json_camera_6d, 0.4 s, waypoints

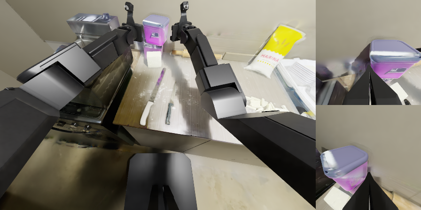R 84 -418 545, -37 -70 61, 93 -32 19, 0. L -94 -415 545, 36 -70 62, 93 32 -19, 0. Base. Camera 461, 0 -50 -87
{"right": {"position": [0.084, -0.418, 0.545], "rotation": [-0.060, -0.639, -0.767, 0.928, -0.319, 0.192], "gripper": 0.000}, "left": {"position": [-0.094, -0.415, 0.545], "rotation": [0.065, -0.642, -0.764, 0.930, 0.316, -0.187], "gripper": 0.000}, "base": [0.000, 0.000, 0.000]}

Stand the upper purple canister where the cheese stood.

{"right": {"position": [0.070, -0.435, 0.564], "rotation": [-0.075, -0.657, -0.750, 0.928, -0.322, 0.189], "gripper": 0.000}, "left": {"position": [-0.089, -0.436, 0.564], "rotation": [0.058, -0.659, -0.750, 0.940, 0.288, -0.181], "gripper": 0.000}, "base": [0.000, 0.000, 0.000]}
